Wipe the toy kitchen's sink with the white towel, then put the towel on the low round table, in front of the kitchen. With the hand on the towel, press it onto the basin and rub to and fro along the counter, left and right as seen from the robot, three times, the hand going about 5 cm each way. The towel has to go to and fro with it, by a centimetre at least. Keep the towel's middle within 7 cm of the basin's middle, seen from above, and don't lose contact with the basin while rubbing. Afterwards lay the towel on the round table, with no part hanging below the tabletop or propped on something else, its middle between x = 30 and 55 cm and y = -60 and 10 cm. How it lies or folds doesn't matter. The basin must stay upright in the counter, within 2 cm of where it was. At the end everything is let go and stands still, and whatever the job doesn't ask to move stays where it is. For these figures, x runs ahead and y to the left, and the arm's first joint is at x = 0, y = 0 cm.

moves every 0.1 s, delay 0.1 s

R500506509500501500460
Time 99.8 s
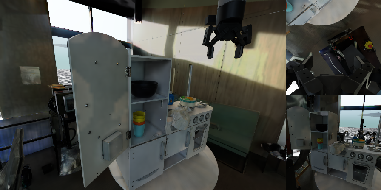C513 R571490357502600496600497493085

R499512518500501500460
R499526537500503500460
R499538553500505500490
R498550568501508500462
R498558579501510500475
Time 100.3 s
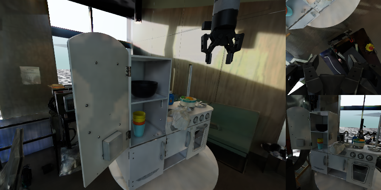C513 R571496367502600497599498490048

R498563585501512501489
R499566589501513501492
R499568591501514501500
R499568592501514501500
R497569592501514501500
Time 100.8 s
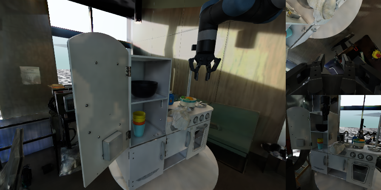C513 R570514394501600498597499477037

R496570591501514501500
R494574588501513500500
R491577586501512500500
R488578577501510500500
R485579569501508500500
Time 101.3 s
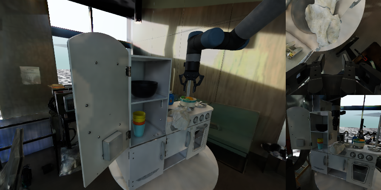C513 R569535421500600499593499464037

R485569554501505500500
R486559540
R489541525
R493526514
R496515507
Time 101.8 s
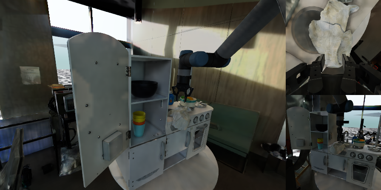C513 R565553435500600500592500460037

R498508503
R499505501
R499503500
hold
hold
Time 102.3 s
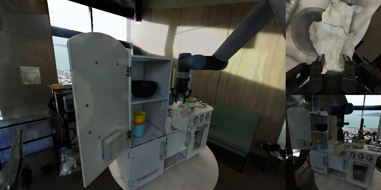C513 R564555436500600500592500460037

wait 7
R503505497
R505512495500501500500
R508525492500503500500
R510536491499504501500
R509544492499504501500
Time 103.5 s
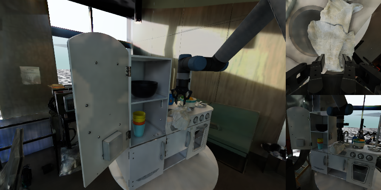C513 R565558434500600500591500459037

R507548493499503501500
R505543496
R503538497
R502531498
R502526499
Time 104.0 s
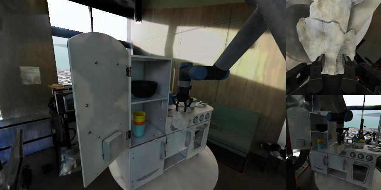C513 R567570433500600500590500457037

R501519499
R501514499
R501510499500500500485
R501507499500500500485
R501506499500500500485
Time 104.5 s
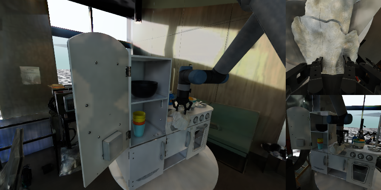C513 R567574433500600500590500457037

R501505499
R501501499499500500494
R501497499
R501497499
R501497499
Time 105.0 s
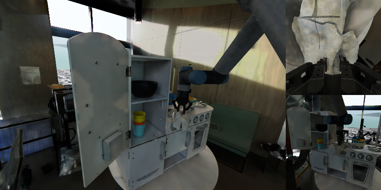C513 R567574433500600500590500457022

R500498500
R500498500
hold
hold
hold
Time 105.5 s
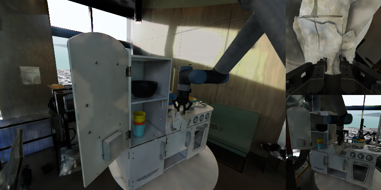C513 R567573432500600499590500457022

hold
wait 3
R500496501
R500493501
R500488501500500500515
R499484501500500500515
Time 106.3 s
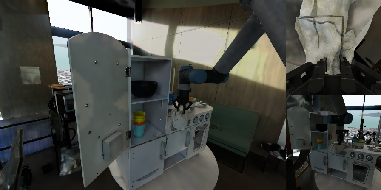C513 R567572433500600499590500457022

R498482501500500500515
R497482501500500500515
R497485501500500500506
R497489500
R498493500
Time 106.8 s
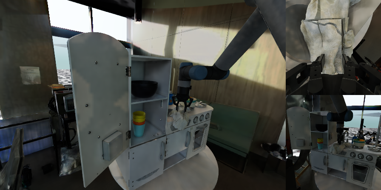C513 R567567433500600500590500457037

R498496499
R498498499
R498499499
R498500499
hold
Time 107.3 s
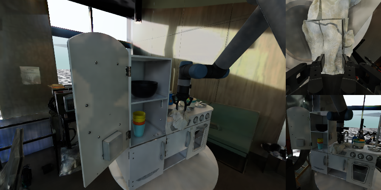C513 R566566433500600499590500457037

hold
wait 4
R501506500
R500511500
R500517500
R501522499
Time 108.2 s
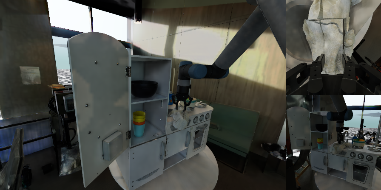C513 R566567433499600500590500457037

R501523499
R501523498
R501520498
R501517498
R501514498
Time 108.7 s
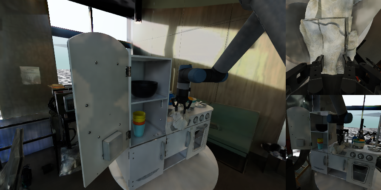C513 R566572434499600500590501457037

R501511498
R501508497
R501507497
R501506497
R501505497
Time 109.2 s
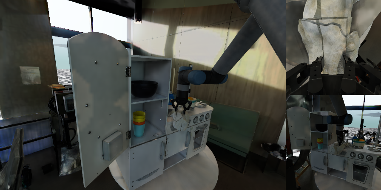C513 R566574434499600500590501457037

R501504498
R501503498
R501502498
R501501498
R501501498
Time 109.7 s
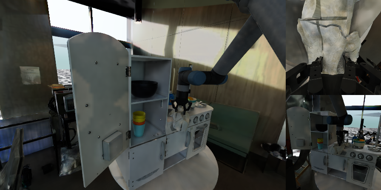C513 R566575433499600500590501457037

R501501498
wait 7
R501501498500500500507
R501501498500500500507
R502501498499500500507
R502501498499500500507
R502500498499500500480
R502500499500501499478
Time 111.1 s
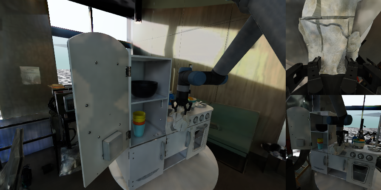C513 R566575433499600500590500457045

R501500499500501499478
R501500500500500499478
R501498500500500500486
R501495499500500500492
R501491500500500500491
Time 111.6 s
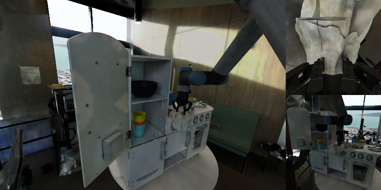C513 R567575433500600499590500457031

R501488500500500500491
R501488500
R500490501
R500492502
R500493502
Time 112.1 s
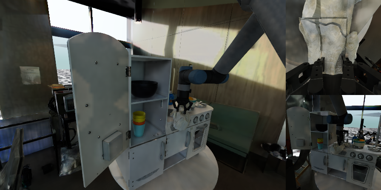C513 R567573432500600498590500457031

R500494503
R500494503
R499495503
R499496503
R499497502
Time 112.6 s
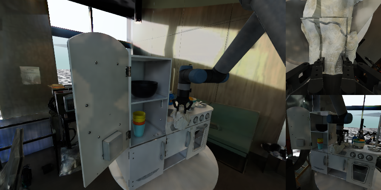C513 R567572432500600499590500457031

R500499502
R500500501
hold
hold
hold
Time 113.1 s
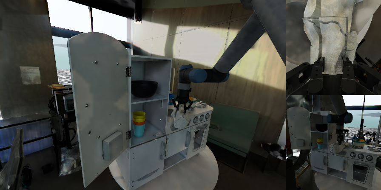C513 R567572433500600499590500457031

R498499500
R496497500
R489497500500498500490
R481496500500496500490
R473498501500494500490
R467500501500493499490
R469506500500494499490
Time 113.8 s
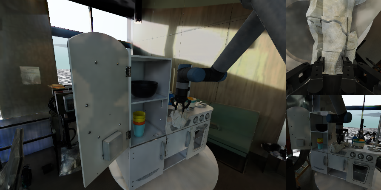C513 R561570434500600500592500460031

R473511500500495499490
R483510498500497500490
R491508498
R509506500499478500490
R524505503499458500490
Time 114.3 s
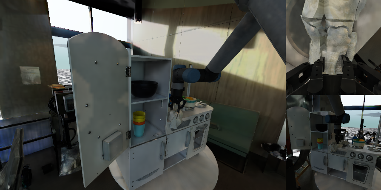C513 R557572434500600501593500464031

R536505511499437499490
R543504518499423499490
R540503522499426499490
R535503523499432499490
R523504515499457500490
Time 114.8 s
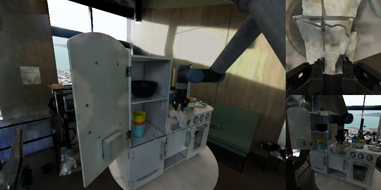C513 R568572440500600501594500535031

R511504505499480500490
R494505490499515500490
R481505479499542500490
R467504474499564500490
R457503473499578500490
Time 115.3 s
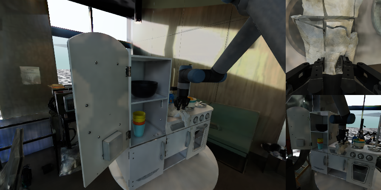C513 R566573438500600501598500519030

R456502479499575500490
R458501484499568500490
R473501489499544500490
R487502493500520500490
R509503498499485500490
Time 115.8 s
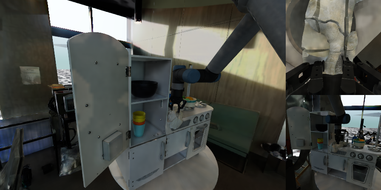C513 R556572434500600500593500463031

R526503503499458500490
R538503511499436499490
R545502519500422500490
R541502523500425500490
R535502524500431500490
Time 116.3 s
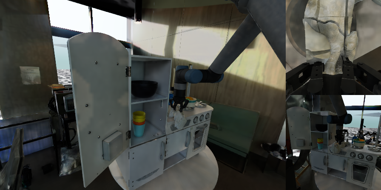C513 R566572438500600500598500521030

R523502516500456500490
R511503506499480500490
R495503491499515500490
R481504479499542500490
R467504474499564500490
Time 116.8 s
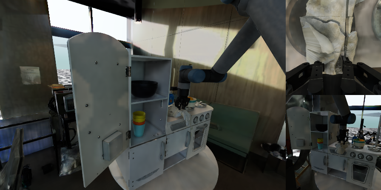C513 R569572440500600501592500539030

R457503473499578500490
R456502479499575500490
R458501485500568500490
R473501490500544500490
R487501493500520500490
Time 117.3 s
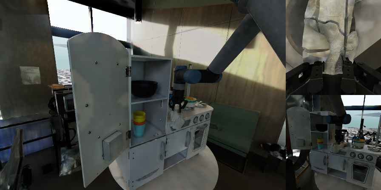C513 R557573434500600501594500465030

R509502498499485500490
R526503503499458499490
R538503511499436499490
R545502519499422499490
R541501523500425500490
